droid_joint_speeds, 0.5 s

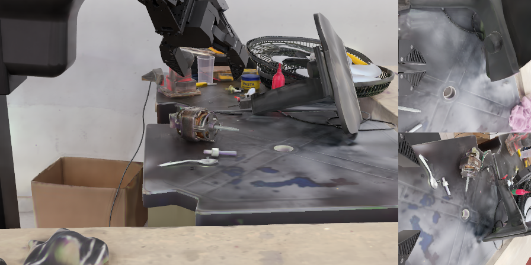R joints -34 -121 63 -131 -65 -4 37, 327 -295 232, 30 64 -71, 91 -42 0, 96. L joints -106 64 -111 -129 131 28 50, 441 121 202, 47 -23 -85, -36 -93 5, 10. Camera 232 -1278 428, 7 95 -30, 100 -7 0

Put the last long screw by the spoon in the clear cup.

[0.00, 0.00, 0.00, 0.00, 0.00, 0.00, 0.00, 0.11, 0.00, -0.40, -0.11, 0.28, -0.62, -0.22, -0.78, 0.92]
